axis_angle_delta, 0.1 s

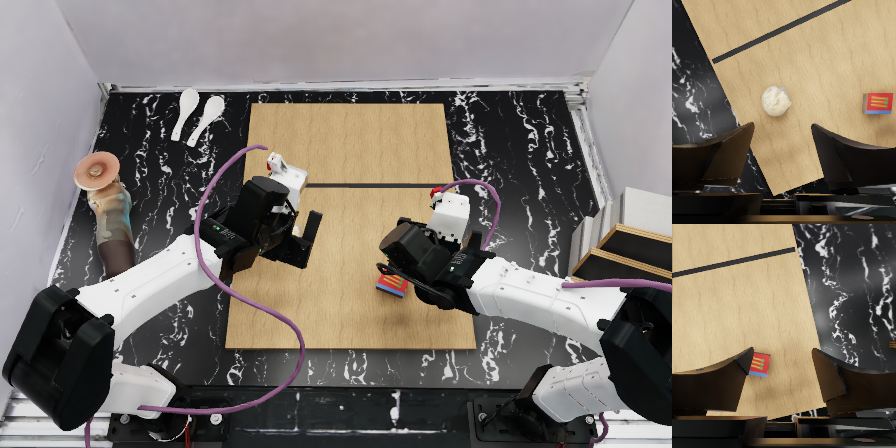R 267 -144 84, 76 -18 -62, -22 -98 1, 90. L 296 125 101, 65 -27 -71, -38 -92 0, 91. Camera -185 28 953, 51 0 -86, 0 -100 0

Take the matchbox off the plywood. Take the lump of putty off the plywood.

right position: -2.5 2.3 0.8; rotation: 0.13 0.34 -0.93 7.4
left position: 0.4 0.3 0.6; rotation: 0.11 0.05 0.99 2.1
